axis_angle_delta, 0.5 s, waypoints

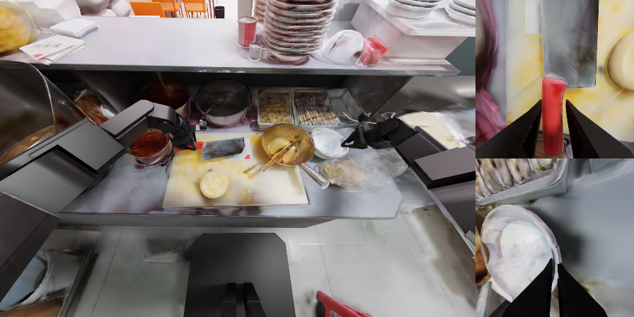R 606 -453 59, 23 39 -89, 1 -92 -40, 6. L 593 203 73, 7 -29 -95, -99 -13 -3, 38. Base. Camera 219 25 596, 51 -1 -86, 0 -100 1

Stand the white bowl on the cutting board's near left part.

right position: -0.1 -2.3 1.4; rotation: 0.16 0.97 -0.16 2.5; gripper: 0.0
left position: 2.7 1.0 -3.5; rotation: 0.08 0.24 -0.97 7.0; gripper: 0.0
base: 0.0 0.0 -0.1
